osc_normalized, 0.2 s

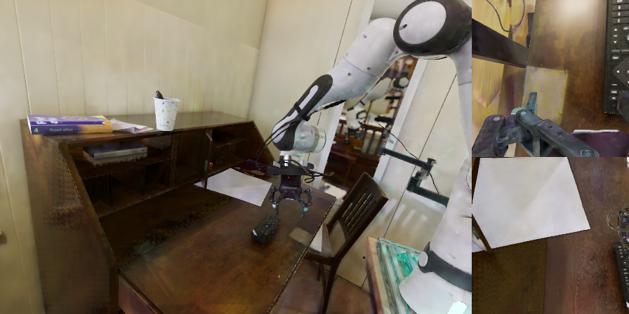R 378 -161 43, -24 37 -90, 96 -3 -27, 88. Camera 341 588 474, 33 -89 -32, -91 -39 16

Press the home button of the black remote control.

[0.043, 0.128, -0.004, 0.000, 0.000, 0.000, -1.00]
